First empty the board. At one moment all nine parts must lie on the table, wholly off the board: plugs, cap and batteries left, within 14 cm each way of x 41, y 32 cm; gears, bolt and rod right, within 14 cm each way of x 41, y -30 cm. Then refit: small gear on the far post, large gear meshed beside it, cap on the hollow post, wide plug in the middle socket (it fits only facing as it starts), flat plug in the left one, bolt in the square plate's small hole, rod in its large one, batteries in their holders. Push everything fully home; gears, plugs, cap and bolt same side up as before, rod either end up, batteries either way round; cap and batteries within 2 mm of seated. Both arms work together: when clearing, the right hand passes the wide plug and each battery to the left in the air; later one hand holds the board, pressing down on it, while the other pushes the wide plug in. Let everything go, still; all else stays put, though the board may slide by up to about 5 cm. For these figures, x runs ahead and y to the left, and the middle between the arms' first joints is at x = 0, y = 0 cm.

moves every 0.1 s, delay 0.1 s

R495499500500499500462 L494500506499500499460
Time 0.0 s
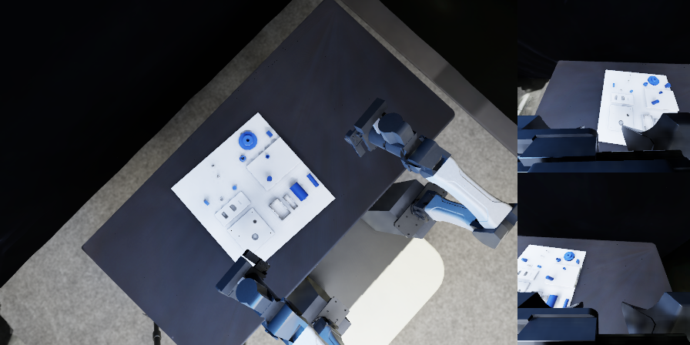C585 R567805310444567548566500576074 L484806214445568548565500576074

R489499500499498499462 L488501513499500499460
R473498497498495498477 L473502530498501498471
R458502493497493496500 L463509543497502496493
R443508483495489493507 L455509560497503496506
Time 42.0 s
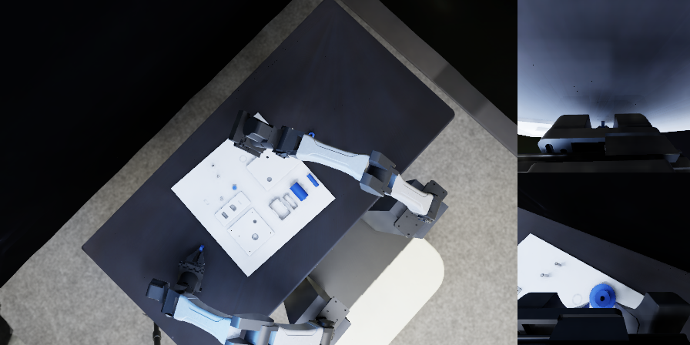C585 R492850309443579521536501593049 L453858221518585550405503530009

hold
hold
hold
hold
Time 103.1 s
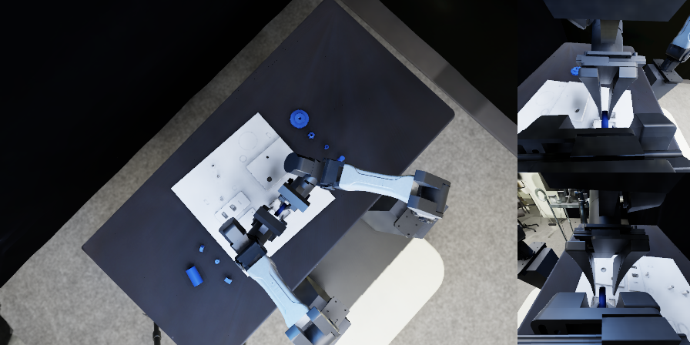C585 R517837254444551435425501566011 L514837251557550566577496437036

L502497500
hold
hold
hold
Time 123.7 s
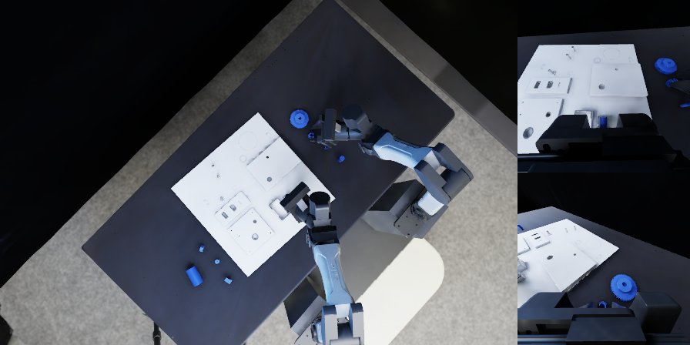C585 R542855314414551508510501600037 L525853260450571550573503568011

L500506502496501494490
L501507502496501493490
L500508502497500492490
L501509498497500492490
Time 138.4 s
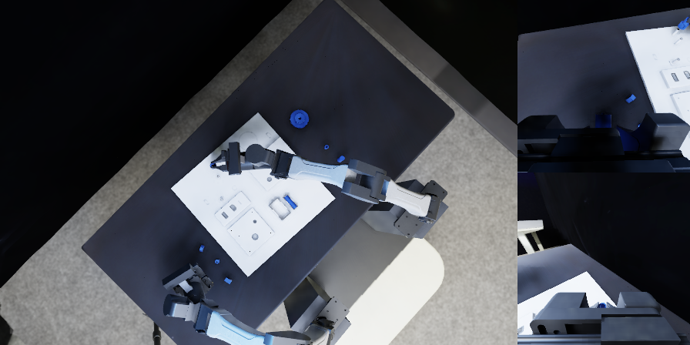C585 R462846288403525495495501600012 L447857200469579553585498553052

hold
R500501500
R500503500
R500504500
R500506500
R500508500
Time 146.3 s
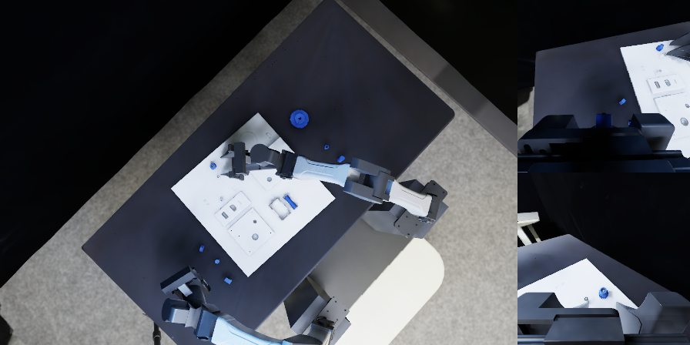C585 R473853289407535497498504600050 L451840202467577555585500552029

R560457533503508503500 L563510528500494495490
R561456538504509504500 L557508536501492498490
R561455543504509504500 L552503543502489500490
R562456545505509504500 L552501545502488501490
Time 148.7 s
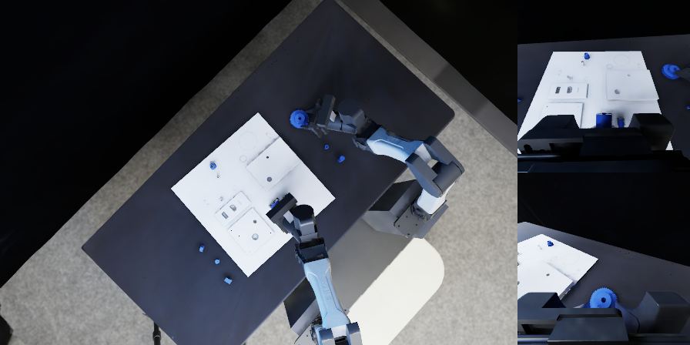C585 R536851327414543526530502595050 L515846253451570553574500567029

R499495502 L500503498
R500499502 L500502498
hold
hold
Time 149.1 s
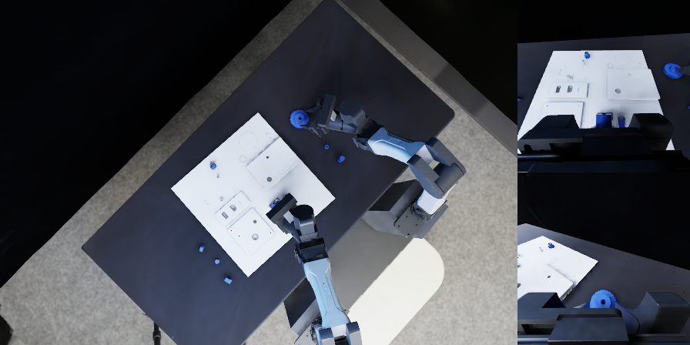C585 R536850327413542526530501595050 L515846252451570552574501568029

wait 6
R498503502 L500502501499500500490
R496506503 L500505501
R495509503 L500506501
R494514503 L500507500499499500490
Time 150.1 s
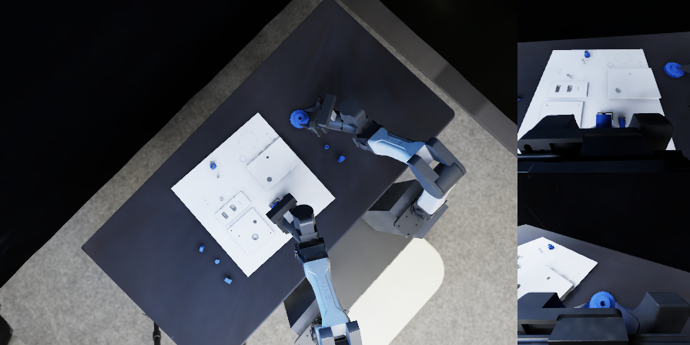C585 R535849328413541527530500595050 L515847252451570552574501568029

R494518502498500497500 L501507499
R493521501497500497500 L501507499
R493518501 L501507500
R493516501499501499500 L501506500
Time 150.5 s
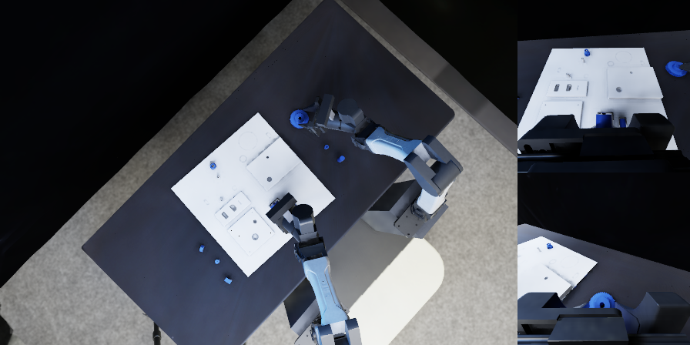C585 R534852328413542526529501596050 L515849252451570552573501568029

R494512502 L501504499
R495511501 L502503499500499500490
R497513500498501498500 L503501498
R497512500498501498500 L504501498
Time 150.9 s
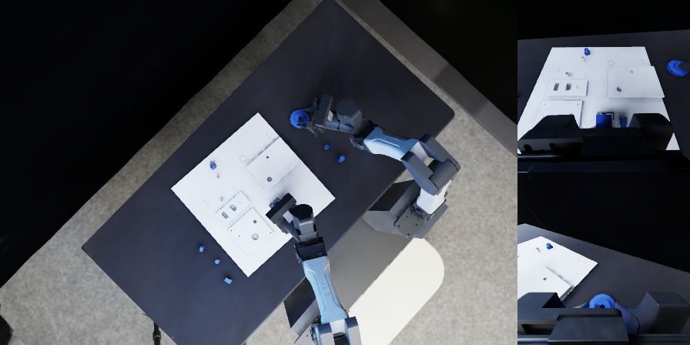C585 R533852328412540527529500596050 L515850252451571551573501568029

R497512500 L504500501
R497512500498500498500 L503500504
R498510500 L502502505498500498490
R499504500 L502504506497500497490
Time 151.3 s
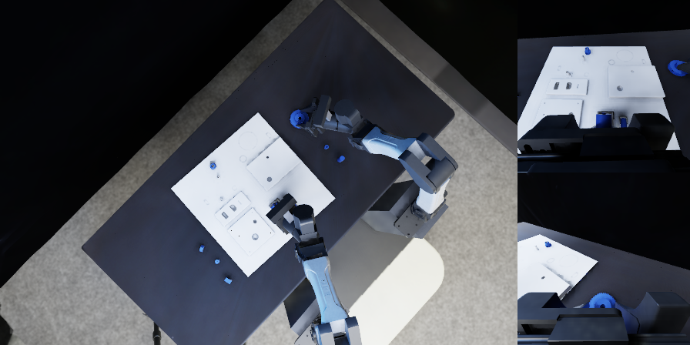C585 R532855328413542526529500596050 L515850252451570551573501569029

L501505506496501495490
L501505506495501495490
L502505506495501494490
L501505505496501494490
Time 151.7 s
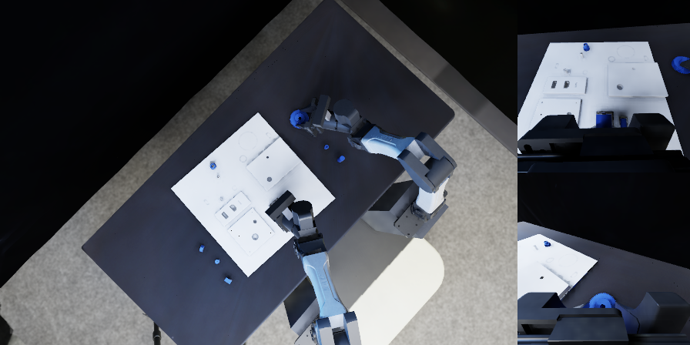C585 R532855328413542526529500596050 L515852252452574547573503569029

L501504502497501494490
L501503500497501494490
L502502500498500495490
L502502500498500496490
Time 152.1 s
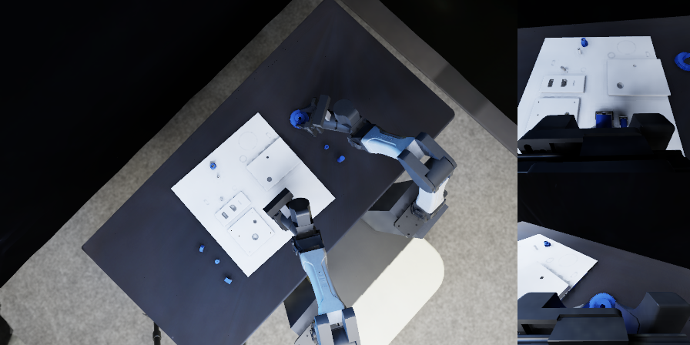C585 R532855328413542526529501596050 L516853253455577546573502568029

L502502500498500496490
L502502500498500496490
L502502500498500496490
L501502500498500497490
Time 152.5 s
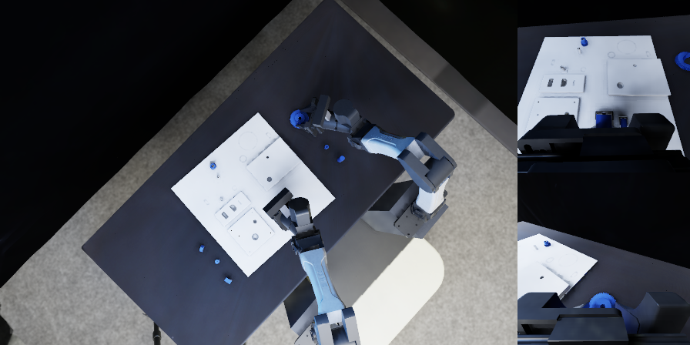C585 R532855328413542526529501596050 L516853253455577545573502569029

hold
hold
hold
hold
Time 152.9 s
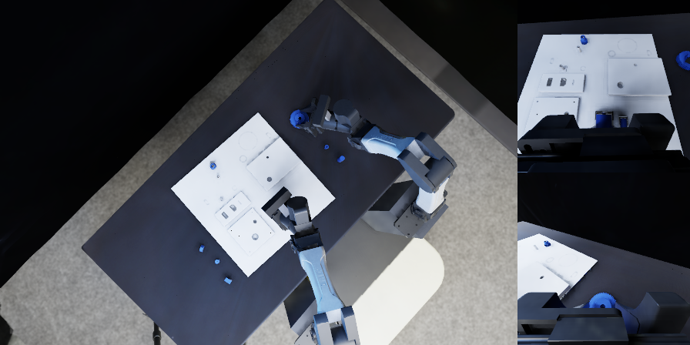C585 R532855328413542526529501596050 L516853253456579544573502569029

hold
hold
R500500500500500500470 L500500500500500499514
R500500500500500500470 L500499500500500499508
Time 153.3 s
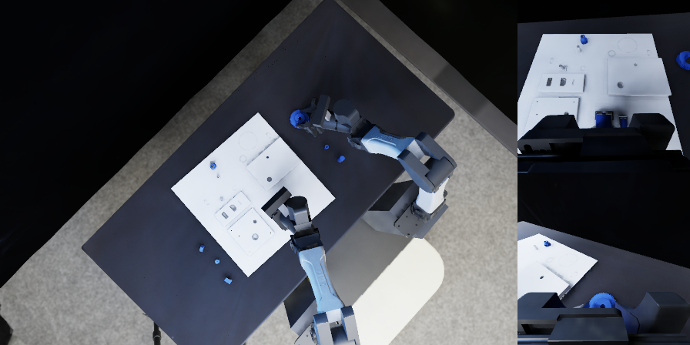C585 R532855328413542526529501596036 L516854253457579544573501569032

R500500500500500500484 L499498500500500500510
R500500500500500500491 L501499502
R500500500500500500491 L499498502
R500500500500500500491 L500499503
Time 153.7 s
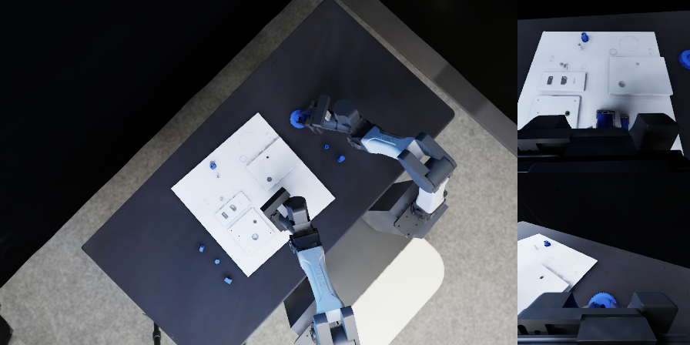C585 R532855328413542526529501596029 L515854252457580543572501569041

L500498503
L500499502
L499487508504501502500
L498475512506501502500
R498486503502500502490 L497464513506501502500
R495472505503500504490 L496453514507501503500
R493450507505500505490 L493453506506501503500
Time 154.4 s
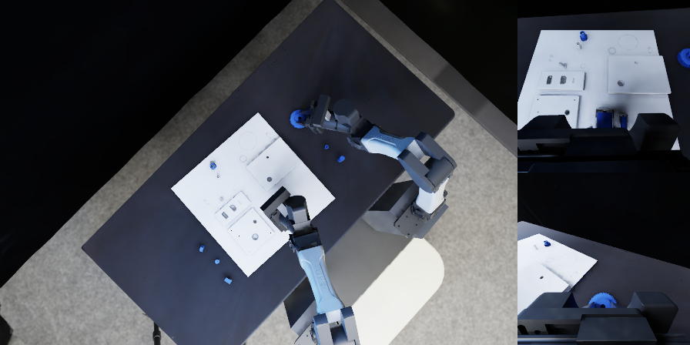C585 R532855328413543526529501596029 L516851252459581542573501569041

R491428508508500508490 L491458496505501502500
R487429505507500507490 L480466484502502501491
R485444499504499504490 L466473476501502500491
R473472485500497501490 L447476468500504499500
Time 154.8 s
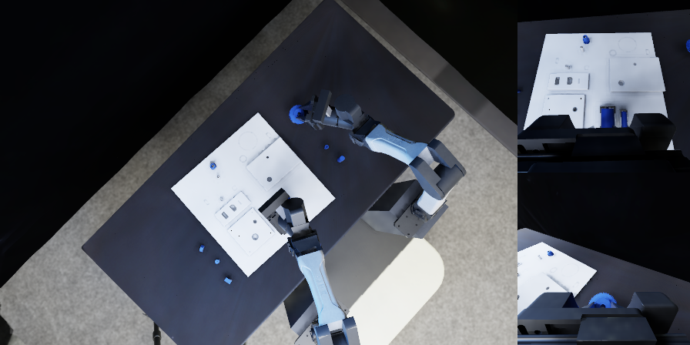C585 R529840329413541527529499596029 L512846247462584539573501568030

R463490476499495499490 L437478462499507498500
R445493466500493501490 L429481454497511498500
R435497461500492501490 L425480452498514498500
R430501453499492501490 L427485451497516498500
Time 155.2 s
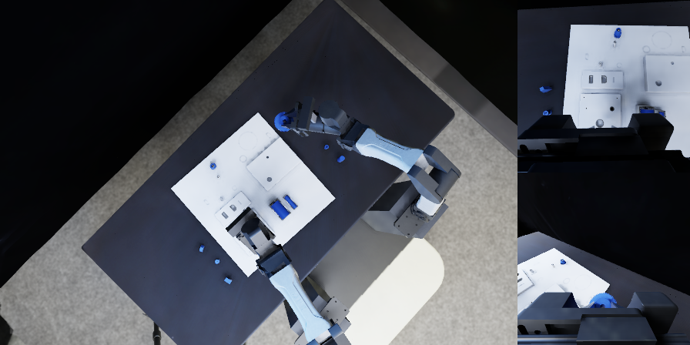C585 R512837318410541518519499598029 L490844229470589534573499568033

R428501449499492500490 L430494448496517498500
R429499446500492501490 L445508455496517498500
R430498446500492501490 L455516464497516500500
R436501449500492500490 L473516482499513502500
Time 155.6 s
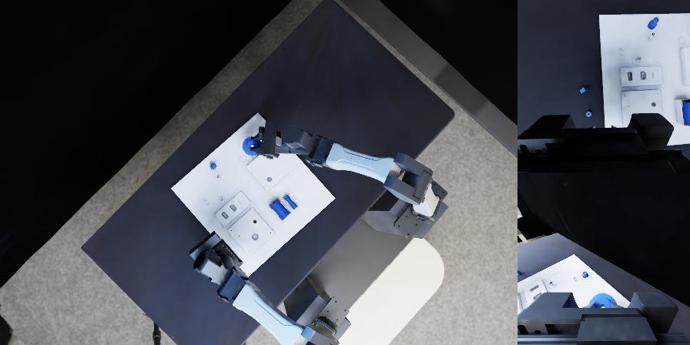C585 R487837297409541505506500600029 L471848211480593531579496561033

R441505452499493499490 L484513494500509504500
R456511464499495499490 L490503501501506505500
R468515473499496499490 L495500499500503503500
R484518488 L498501497
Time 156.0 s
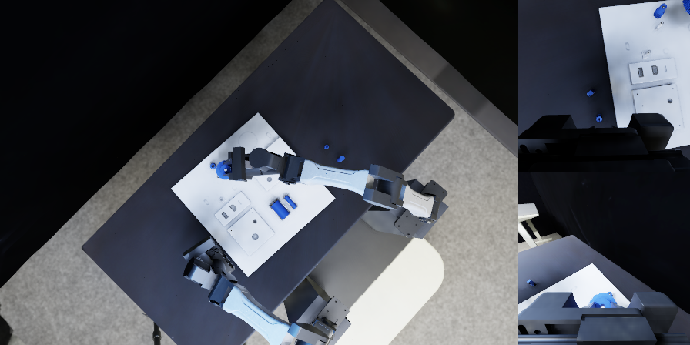C585 R470839281409542496496501600029 L468851210481592534584497555033

R493520498 L498501496
R498513503 L498500496
R499507505 L498500496
R500504504 L498500496
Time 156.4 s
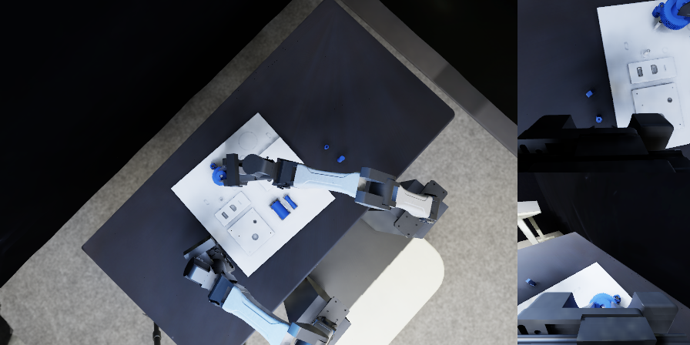C585 R468843279410543495495501600029 L468851210482592534584497554033

R500504504 L498500497
R500504504 L498500497
R500504504 L499500497
R501505503 L499500497
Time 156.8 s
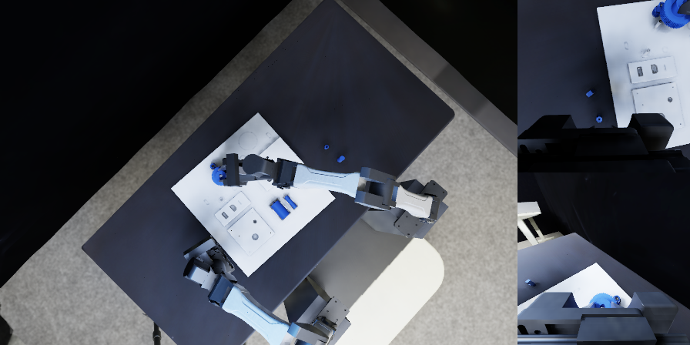C585 R468843279409542495495501600029 L468851210482592534584497554033

R501505503 L499499498
R501505503 L499498499
R502505502 L499498500
R501503502 L499498500
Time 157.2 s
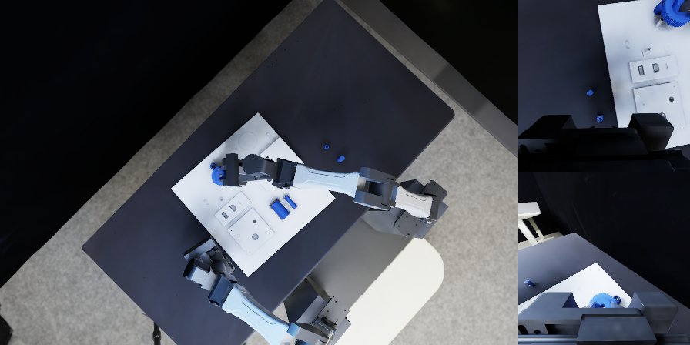C585 R468844280410542495495501600029 L468852210481592533584497554033

R501502502
R501502501
hold
hold
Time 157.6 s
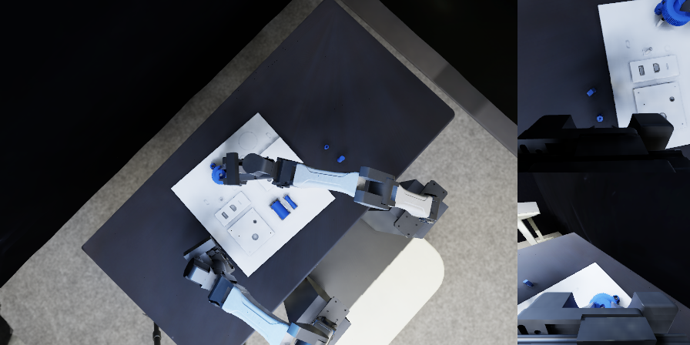C585 R468844280410542496496501600029 L468852210481593533584498554033

hold
hold
R501502499
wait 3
R499502499
R496502500501501500490
R493501499501502501490
R490500498501503501490
R490497497500504501490
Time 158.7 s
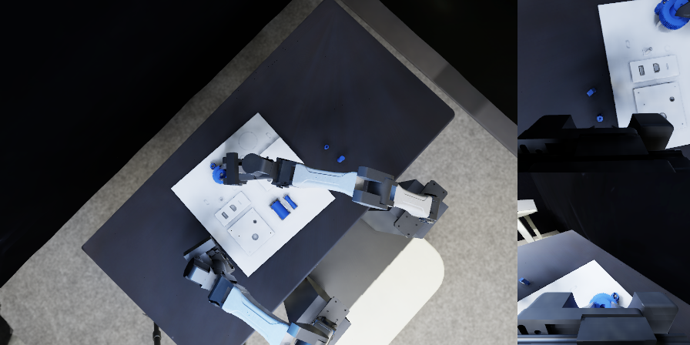C585 R468848281411545498498501600029 L468852210481593533584498554033

R490494496500504502490
R491494494500502502490
R491495494501501503490
R492495494
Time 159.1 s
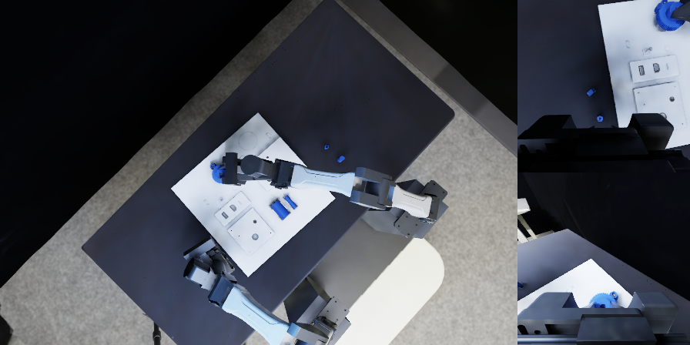C585 R467849282410544501502501600029 L468852210481593533584498554033

R493495494
R494495495
R495495495
R495495495
R495495495
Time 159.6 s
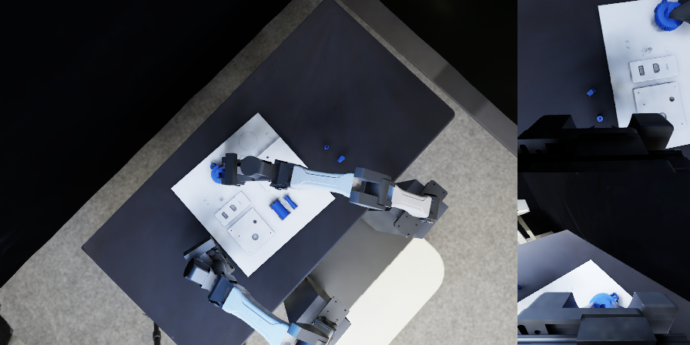C585 R467849281410544502502500600029 L468851210481592533584498554033

R495495496
R497495497
R498495500
R499495501
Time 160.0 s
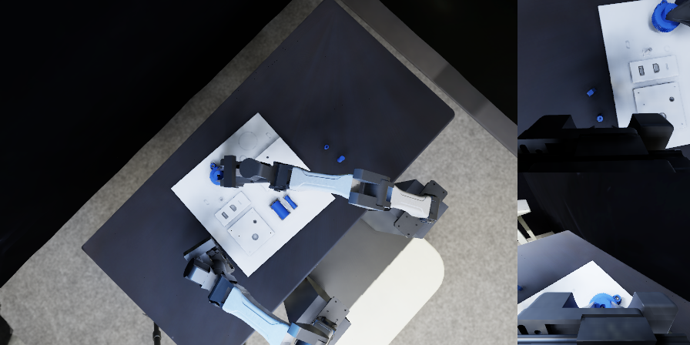C585 R466849280410543501501500600029 L468851210481592533584498554033

R499496501
R500497501
R500497501
R500497501
R500497501
R500497501
R500498501
R500498501
R500498501
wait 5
R500498499
R499498499
R499498499
R499497499
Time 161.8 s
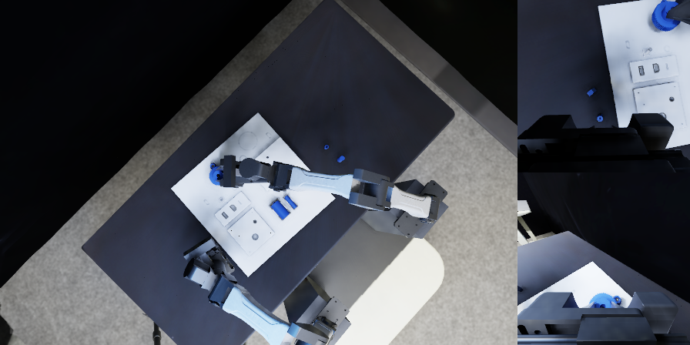C585 R465848280410543501501500600029 L468851210481592533584498554033

R499498499
hold
R500501499
R500502499
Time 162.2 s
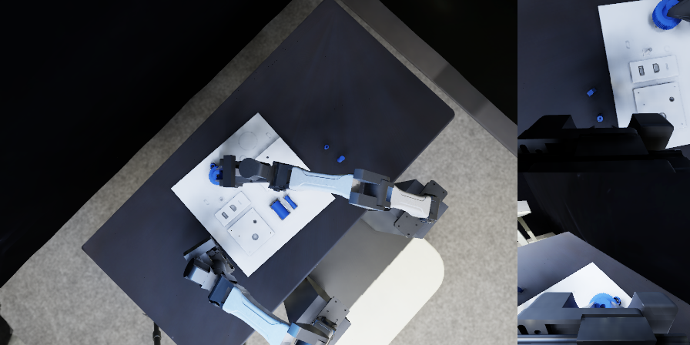C585 R465847280409542501501500600029 L468851210481592533584498554033

R500504499
R500505498
R500506499
R500507499
R500507498
R501508499
R501508498
R501509498
R501509498
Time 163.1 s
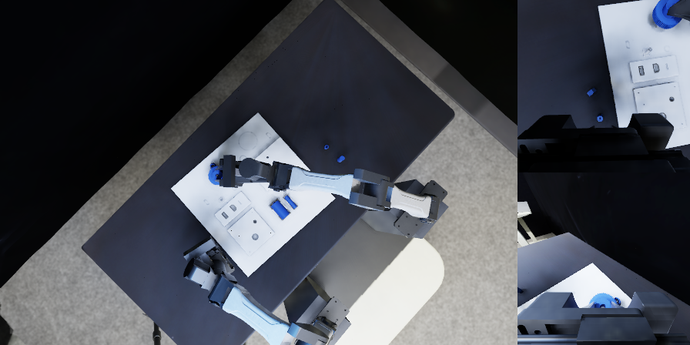C585 R465847280409542501501500600029 L468851210481592533584498554033

R501509498
R502510498
R502510498
R503511498
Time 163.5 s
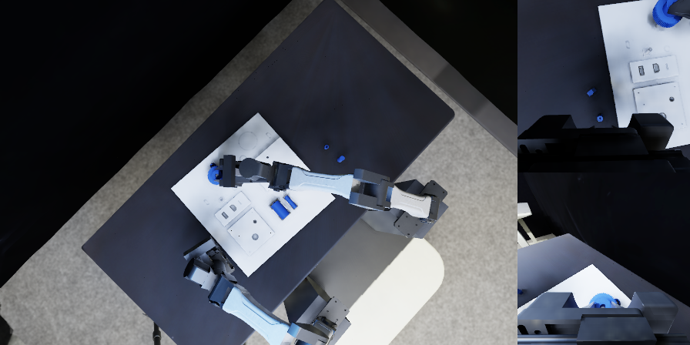C585 R465846280409541501501500600029 L468851210481592533584498554033

R503511498
R503510498
R503507499
R502505499
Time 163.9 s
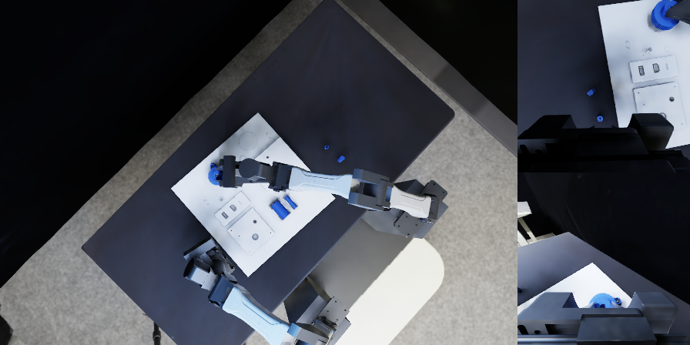C585 R465849280409542501501500600029 L468851210481592533584498554033

R501501500
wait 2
R500501500
R500502500
R500503500
R500504500
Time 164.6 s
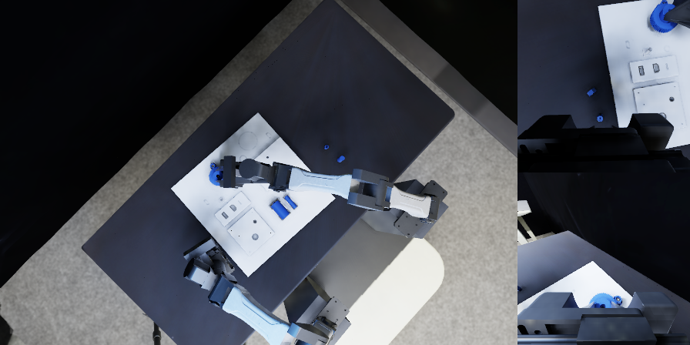C585 R465849280409542501501500600029 L468851210481592533584498554033

R500505500
R500505500
R500504500
R500502500
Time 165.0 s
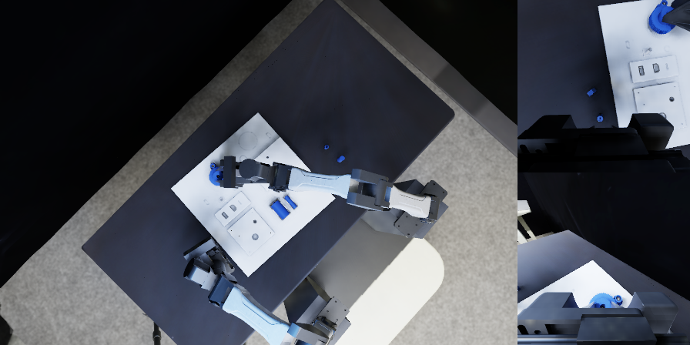C585 R465850280409542501501500600029 L468851210481592533584498554033

hold
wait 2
R499501500500499500490 L497508501
R499500500500497500490 L495517501499500499500
R499500500500496500490 L494523501499500499500
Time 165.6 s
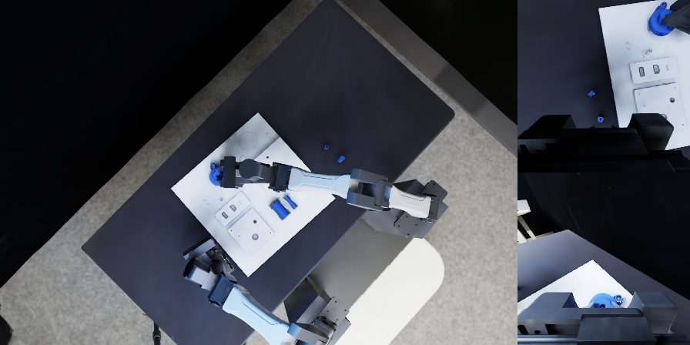C585 R465851280410543501501500600029 L466851211479591535584499554033

R499498501500495500490 L497531500499500497500
R499496502500496500490 L501530498498501496500
R498495500500496501490 L508527495497501494500
R498497499499497501490 L510524494496501494500
